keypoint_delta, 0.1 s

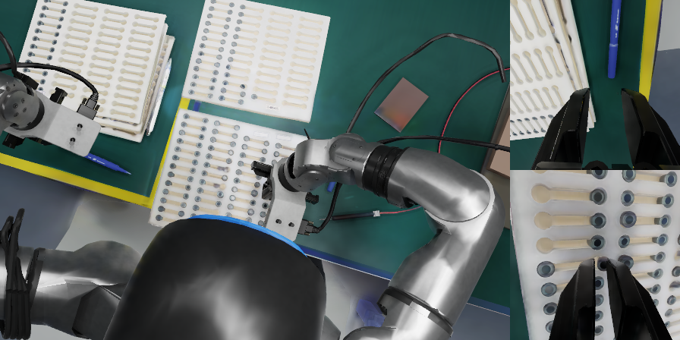R 23 673 65, -33 93 -19, -93 -28 22, 8. L -301 580 156, -9 100 3, -39 -1 -92, 24. Camera 688, 0 99 16, 100 0 0

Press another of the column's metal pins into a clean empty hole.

R504502499493498499509503496 L500500500502500504499500496
